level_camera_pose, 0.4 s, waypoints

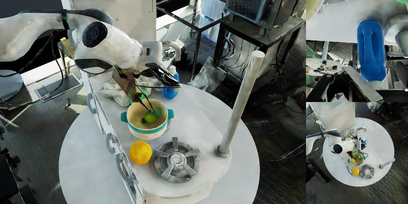R 58 577 663, 59 72 37, -53 0 85, 71. Camera 661, 0 72 69, 100 0 0
R514644416559572537447500585071

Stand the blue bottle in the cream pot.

R516645416558572538445500584010
